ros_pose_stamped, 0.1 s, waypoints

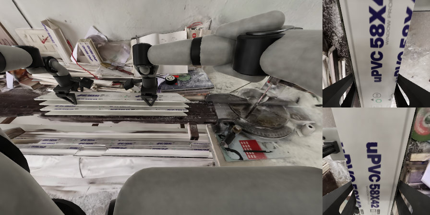R 497 110 77, 1 -1 -100, 100 -3 1, 59. L 509 466 80, 0 -1 -100, -100 3 0, 58. Base. Camera 63 61 468, 70 0 -72, -1 -100 -1
right_pose: {position: {x: 0.4971, y: 0.1103, z: 0.0766}, orientation: {x: 0.718, y: 0.696, z: 0.001, w: 0.005}}
right_gripper: {position: 0.0588}
left_pose: {position: {x: 0.5086, y: 0.4660, z: 0.0797}, orientation: {x: 0.696, y: -0.718, z: 0.005, w: 0.002}}
left_gripper: {position: 0.0584}
base: {forward: 0.0000, left: 0.0000, turn_left: 0.000}

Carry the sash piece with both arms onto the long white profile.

right_pose: {position: {x: 0.4950, y: 0.1125, z: 0.0766}, orientation: {x: 0.716, y: 0.698, z: 0.002, w: 0.003}}
right_gripper: {position: 0.0183}
left_pose: {position: {x: 0.5069, y: 0.4669, z: 0.0781}, orientation: {x: 0.696, y: -0.718, z: 0.005, w: 0.001}}
left_gripper: {position: 0.0178}
base: {forward: -0.0001, left: -0.0001, turn_left: 0.000}
